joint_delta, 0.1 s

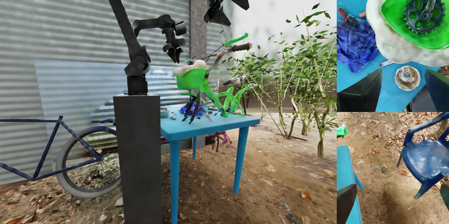R joints -12 69 73 -44 0 0, 340 -284 458, 74 -16 -65, -22 -98 -1, 86. L joints -21 82 85 -77 0 26, 273 105 393, 25 -9 -96, -72 -68 -13, 45. Camera -13 -641 205, 29 94 -19, 96 -29 0

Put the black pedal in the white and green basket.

R500500500500500500501 L518485473510490510501
